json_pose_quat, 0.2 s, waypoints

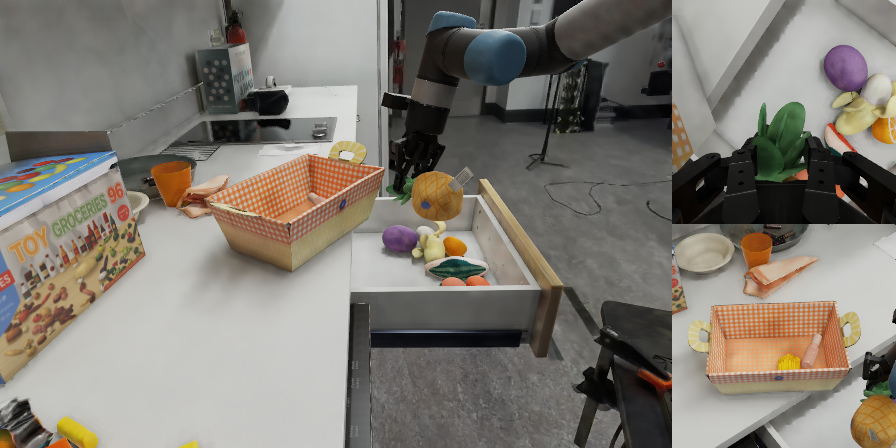R 566 -314 240, 20 16 -97, -49 -84 -24, 34. Camera 379 456 557, 36 -81 -45, -92 -39 -4
{"arm": {"position": [0.566, -0.314, 0.240], "rotation": [0.105, -0.956, 0.262, -0.076], "gripper": 0.034}}

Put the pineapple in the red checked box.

{"arm": {"position": [0.566, -0.313, 0.331], "rotation": [0.060, -0.961, 0.261, -0.066], "gripper": 0.000}}
